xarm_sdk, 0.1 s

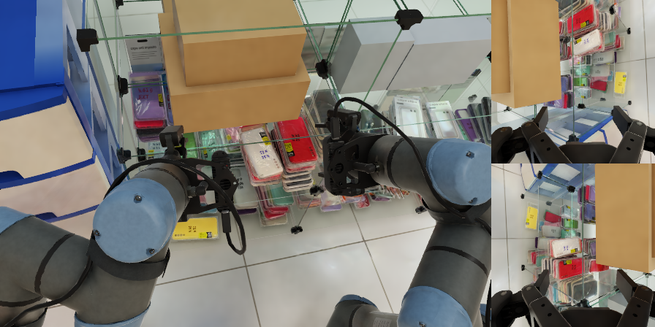R 364 -265 726, 62 21 -75, 77 0 64, 88. L 364 -9 727, 63 -21 -75, -76 1 -64, 88. Camera 16 5 1319, 49 -18 -86, -20 -98 9
right.set_servo_cartesian([363.5, -264.8, 725.6, 139.7, -9.3, 98.0])
right.set_gripper_position(850)
left.set_servo_cartesian([363.8, -9.3, 727.0, -139.3, -9.1, -98.4])
left.set_gripper_position(850)

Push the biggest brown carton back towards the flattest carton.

finish()
